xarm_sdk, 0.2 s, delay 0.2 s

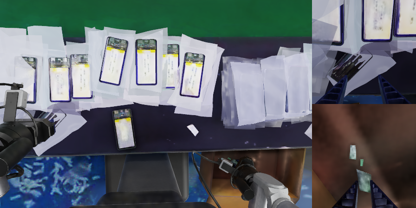R -71 -416 -201, 4 -1 -100, 90 -43 4, 21. L 190 280 136, 18 0 -98, 0 -100 0, 51. Camera 290 -15 839, -8 -5 -100, -2 -100 5
right.set_servo_cartesian([-70.6, -415.8, -200.8, 177.9, -0.5, 64.8])
right.set_gripper_position(169)
left.set_servo_cartesian([190.2, 279.6, 135.8, -179.9, -10.1, -0.3])
left.set_gripper_position(422)

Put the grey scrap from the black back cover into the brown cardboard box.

right.set_servo_cartesian([-70.7, -425.0, -219.4, 178.0, 1.1, 64.7])
right.set_gripper_position(0)
left.set_servo_cartesian([190.3, 279.5, 135.8, -179.9, -10.1, -0.3])
left.set_gripper_position(424)
